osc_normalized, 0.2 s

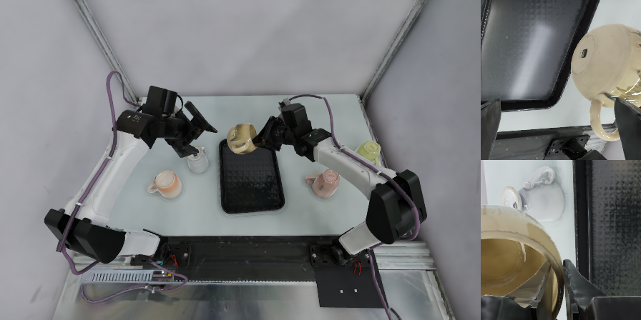R 349 -21 191, 53 63 -57, 2 -68 -73, 8. L 305 145 266, 52 -36 -78, 42 -68 60, 86. Camera -119 12 854, 51 2 -86, 1 -100 -2

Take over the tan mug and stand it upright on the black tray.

[0.130, -0.063, -0.045, -0.305, -0.154, 0.219, 1.00, 0.132, 0.098, -0.117, 0.348, -0.192, -0.032, -1.00]
